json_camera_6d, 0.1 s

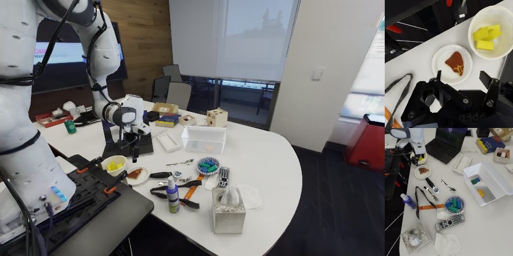R -329 165 842, -17 92 35, -51 -39 77, 86. Camera 654, -2 -89 -46
{"arm": {"position": [-0.329, 0.165, 0.842], "rotation": [-0.842, 0.045, -0.537, -0.510, -0.389, 0.767], "gripper": 0.086}}

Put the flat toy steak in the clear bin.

{"arm": {"position": [-0.308, 0.166, 0.850], "rotation": [-0.858, 0.043, -0.512, -0.486, -0.392, 0.781], "gripper": 0.086}}
